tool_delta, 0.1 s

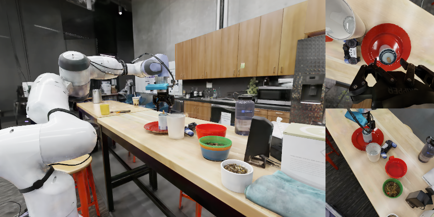R -1 175 982, 0 100 0, -86 0 51, 82. Camera 289, -1 16 99, 100 4 0

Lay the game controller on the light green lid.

R501500500500501500500
